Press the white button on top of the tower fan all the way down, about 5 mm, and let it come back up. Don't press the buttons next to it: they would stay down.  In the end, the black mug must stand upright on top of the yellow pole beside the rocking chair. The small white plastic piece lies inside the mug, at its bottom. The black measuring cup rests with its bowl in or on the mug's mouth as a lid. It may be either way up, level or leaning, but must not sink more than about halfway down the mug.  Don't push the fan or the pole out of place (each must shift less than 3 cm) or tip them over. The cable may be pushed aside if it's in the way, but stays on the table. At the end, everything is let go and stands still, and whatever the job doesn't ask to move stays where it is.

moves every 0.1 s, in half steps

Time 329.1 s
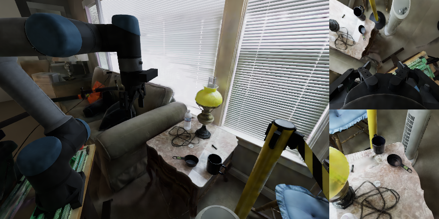C526 R470561365500600501468501405085

R512510490500498500460
R523520478501496498460
R554544451499490497460
R580568427499486496490
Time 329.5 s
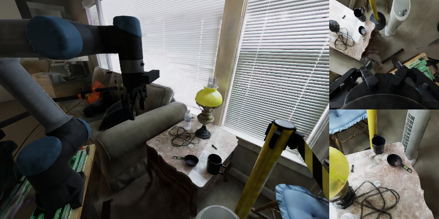C526 R473563363501600501470501405069

R603588403498480495460
R619604388498478493460
R627612380498476493460
R631616375498476493460
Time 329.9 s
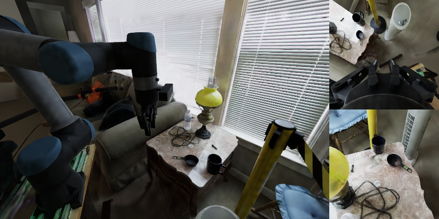C526 R487574350504600500478501402036

R631618373498476493460
R631618373498474493470
R631620373498474493485
R633620374498474493494
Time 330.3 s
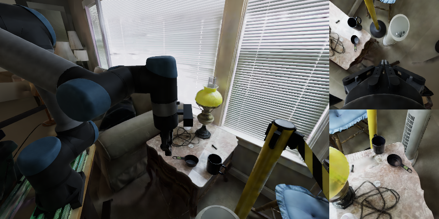C526 R503587335508600500489501401002

R633620374498474493500
R634618372498476493500
R630624377498476493500
R625630384498478493500
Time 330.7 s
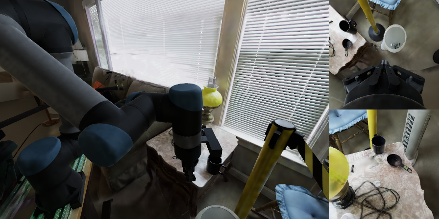C526 R519601320511599500499500400001

R603634410500482494499
R582636434499486496499
R555618460501492498499
R533598478
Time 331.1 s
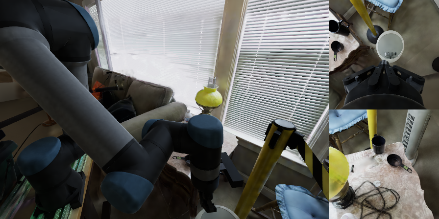C526 R530616311513599500505500400001

R519568490
R508542495
R503524499
R500514500
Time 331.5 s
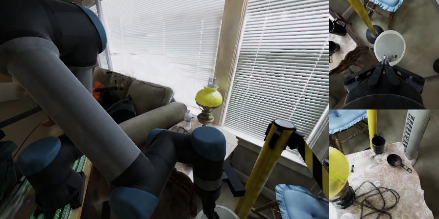C526 R532622310513599500506500400001

R497510501
R497508501
R497506501
R497504501
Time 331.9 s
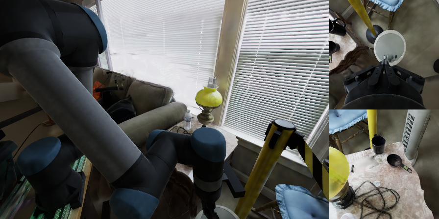C526 R532623310513599501506500400001

hold
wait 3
R504518499
R510536502
R516558502
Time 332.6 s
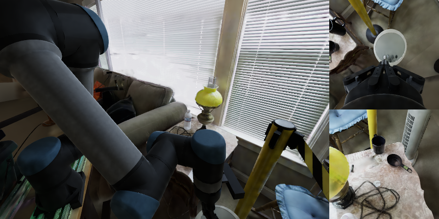C526 R532625310513599501506500400001

R520572503500498500499
R518568504
R513558505
R511544504
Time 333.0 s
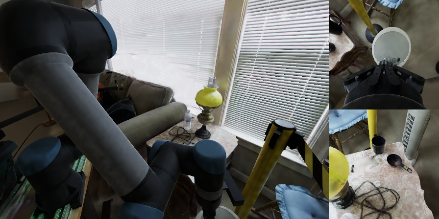C526 R534633311512599501506500400001

R508534503
R508528503
R506524502
R504516501
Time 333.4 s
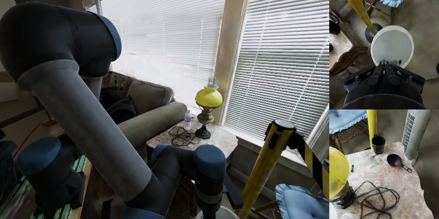C526 R535637311512599501507500400001

R503510503
R503506503
R501504503
R501504503
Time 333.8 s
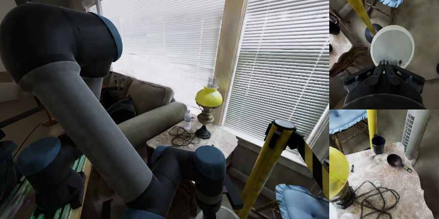C526 R535637311513599501507500400001

R501504503
R499504502
R499504502
R499504502
R499504502
R499504502
R499504502
R499504502
R497484503
R494464504
R494442534500502500499
R496424564500504500499
R506448617499508502499
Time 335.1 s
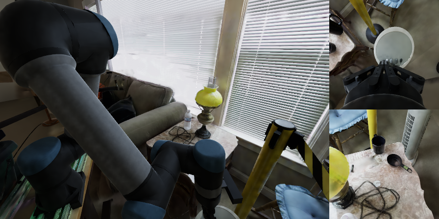C526 R534632314512599501506501400001

R514476660499512502499
R521506693499514504499
R525524711499516504499
R528538721501516504499
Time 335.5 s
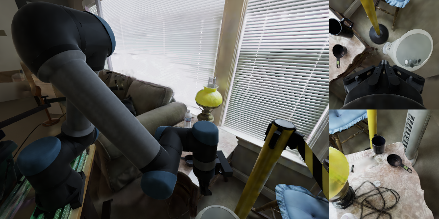C526 R536632335510599501501500400001

R528544727501516504499
R529548730501516504499
R529550730501516504499
R528552732501516504499
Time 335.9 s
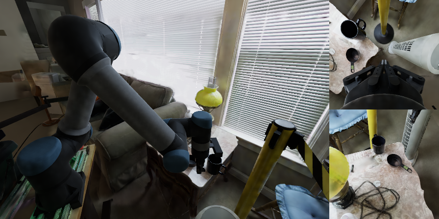C526 R539638362508600500494501400001

R528552732500516506499
R528552734500516506499
R526552733500516506499
R526552733500516506499
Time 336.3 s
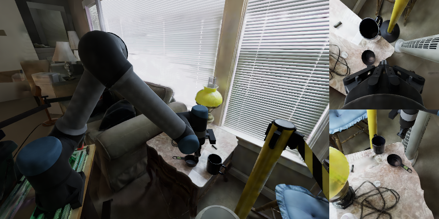C526 R542643386505600500488501401001

R526552733501516504499
R526554733501516504499
R526554733501516504499
R526554733501518504499
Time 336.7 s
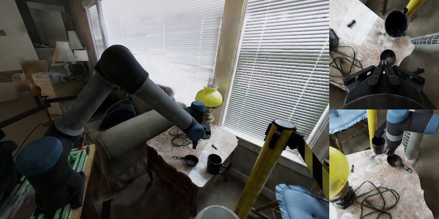C526 R546651417503600500481501402001

R525554735500518506499
R523560711501516504499
R520564686501514504499
R513566634501508503499
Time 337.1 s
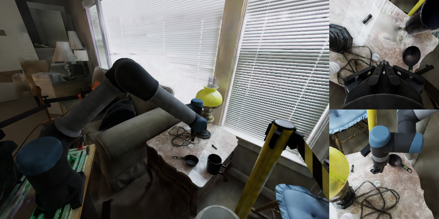C526 R549658442501600500474500403001

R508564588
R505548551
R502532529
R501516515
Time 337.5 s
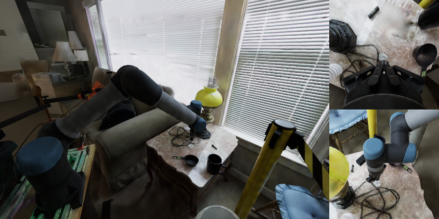C526 R550664450500600500473500404001

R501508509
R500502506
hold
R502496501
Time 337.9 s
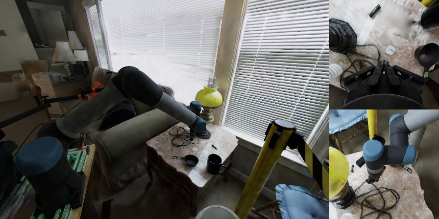C526 R550665451500600500473500404001

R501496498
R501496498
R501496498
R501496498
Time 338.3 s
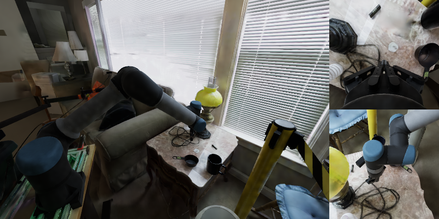C526 R550665451500600500473500404001

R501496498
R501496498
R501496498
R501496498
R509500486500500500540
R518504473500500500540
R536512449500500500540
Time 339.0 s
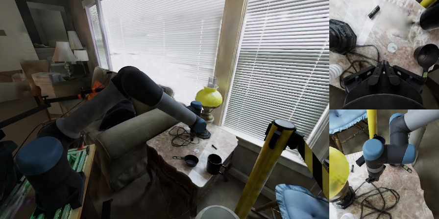C526 R550665449500600500473500404005

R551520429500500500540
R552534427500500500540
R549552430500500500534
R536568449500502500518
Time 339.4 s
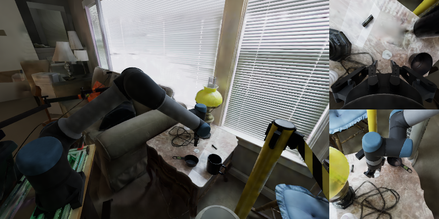C526 R556667442500600500473500404041

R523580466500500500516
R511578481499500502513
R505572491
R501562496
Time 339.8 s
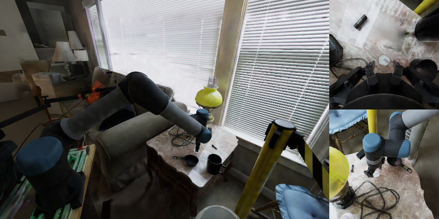C526 R559675438500600500472500404058

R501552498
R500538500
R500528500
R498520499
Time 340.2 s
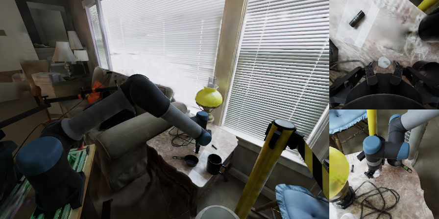C526 R559679438500600500473500404058

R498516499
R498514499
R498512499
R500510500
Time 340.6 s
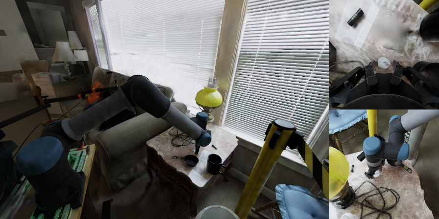C526 R558681438499600500473500404058

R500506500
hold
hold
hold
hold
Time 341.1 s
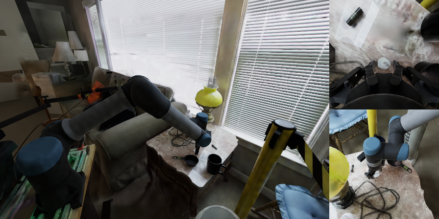C526 R559681438499600500473500404058

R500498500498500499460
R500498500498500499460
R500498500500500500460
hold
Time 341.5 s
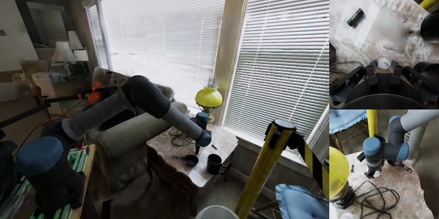C526 R559681438500600500473500404052

R500500500500500500460
R500500500500500500461
R496494499500500500462
R496494499500500500462
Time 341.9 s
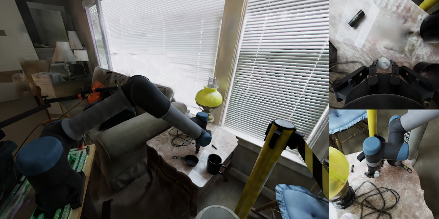C526 R559680438500600500473500404038

R496494499
R496494499
R496494499
R496494499
R496494499
R496474499
R496452499
R462426486500512500490
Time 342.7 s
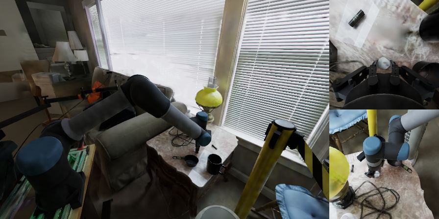C526 R559679438500600500473500404038

R430404477500524500490
R378406460500542500490
R340414448500556500490
R310424437500566500490
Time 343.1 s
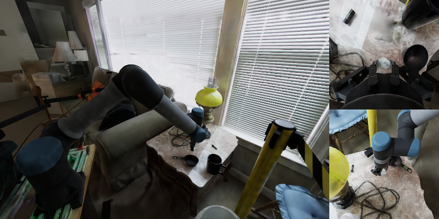C526 R547670434499600500459499409038

R292432433500572500490
R285436430500576500490
R279440428501576498490
R289454432501574498490
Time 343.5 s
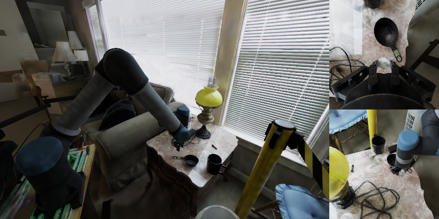C526 R525664426499600500436499423038

R300470436501570498490
R346512450501554498490
R389550466501538498490
R433580480500522500490
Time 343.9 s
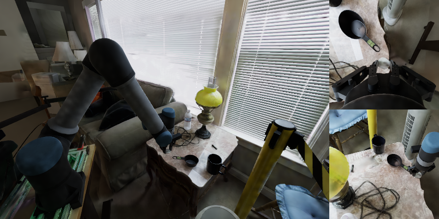C526 R502664419499600500417499444038

R463598491500512500490
R479590494
R488576498
R492558499
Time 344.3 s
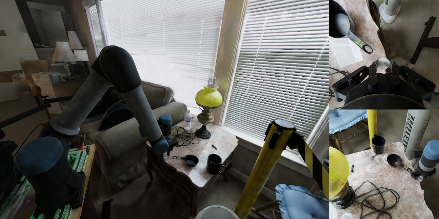C526 R499675418499600500415499447038

R494542500
R496526501
R497514501
R497506501
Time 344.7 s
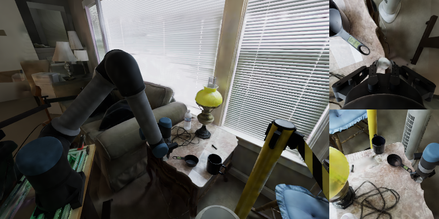C526 R498679417499600500415499447038

hold
hold
hold
hold
R499498502500500500518
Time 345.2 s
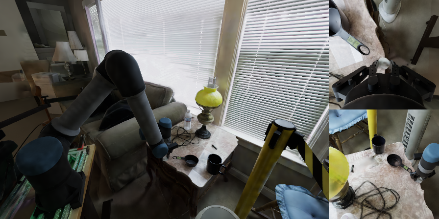C526 R498680418499600500415499447038

R499498502500500500518
R499498502500500500518
R500498500500500500518
R500498500500500500518
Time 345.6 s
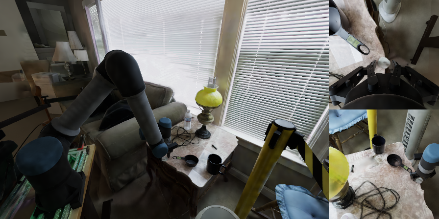C526 R498680418499600500415499447054

R500498500501500498505
hold
hold
hold
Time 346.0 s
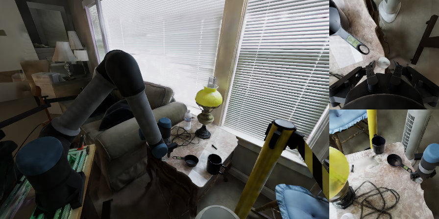C526 R498680418499600500415499447056

hold
hold
hold
hold
R500500500505500491500
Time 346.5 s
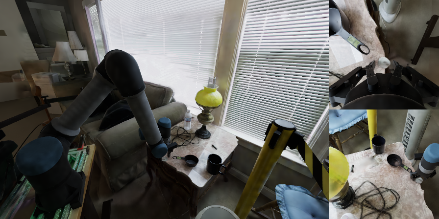C526 R498679418500600500415500447056

R499498497511500483500
R495496496524500462500
R491494495536500443500
R486496493546500427500
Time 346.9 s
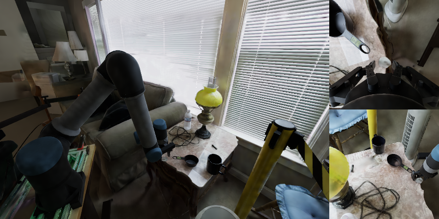C526 R498679418514599509416516448056

R482494491552500417500
R480496491556500412500
R480496491558500406500
R480498491559500407500
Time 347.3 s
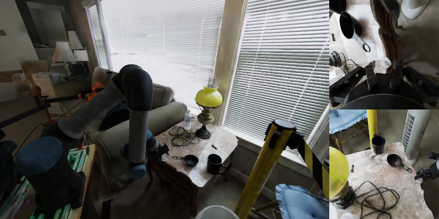C526 R498679418543586527427551455056

R478498490560500405500
R478500490556500410500
R476502489552498417500
R476504489547498423500
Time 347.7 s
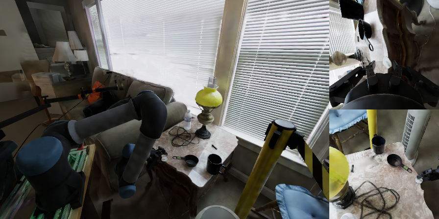C526 R497678418569559543450581469056

R478508490542498430500
R481510493533500444500
R485512495527500456500
R489512496517500472500
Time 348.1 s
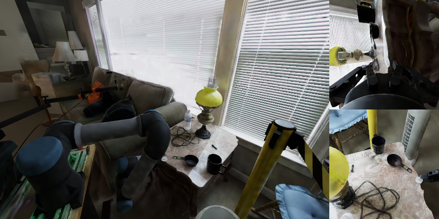C526 R496678417580532550473595483056

R491510497511500483500
R493510495505500491500
R495510496
R497508497
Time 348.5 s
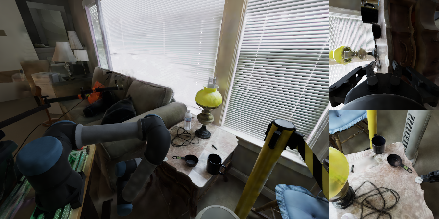C526 R495678417582526551478597486056

R497508497
R499508497
R498506499
R498504499
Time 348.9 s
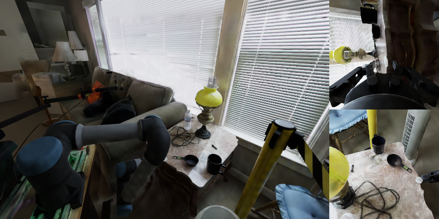C526 R495679417582526551478597486056

hold
hold
hold
hold
R500498500500500500460
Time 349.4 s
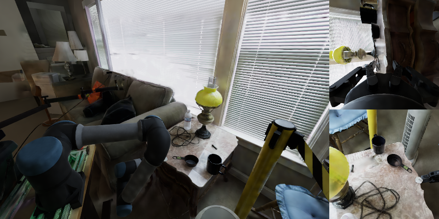C526 R495679417582526551478597486056

R500498500500500500460
R500498500500500500460
hold
R502498501500500500460
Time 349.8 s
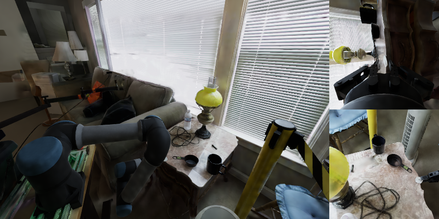C526 R495679416582526551478596486032

R502498501500500500467
R502498501500500500483
R502498501500500500484
R502498501500500500488
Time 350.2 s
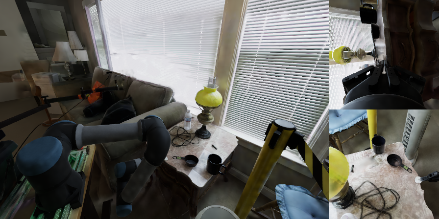C526 R495679416582527551478596486004

hold
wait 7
R500478500
R500458500
R509416499495496502497
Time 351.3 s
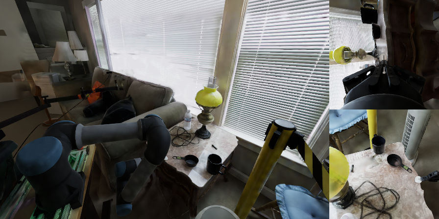C526 R495677417582527551477596486003

R520382499489492507497
R558378491463478519497
R595382484440464531497
R621404478424456540497
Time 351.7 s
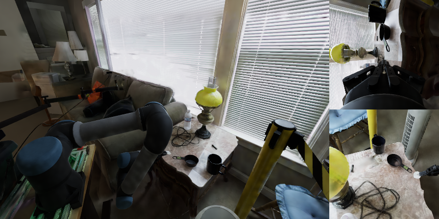C526 R502664416576539553473592472003

R602428477431458537497
R605440474429458538497
R580454478442464532497
R592456476436462534497
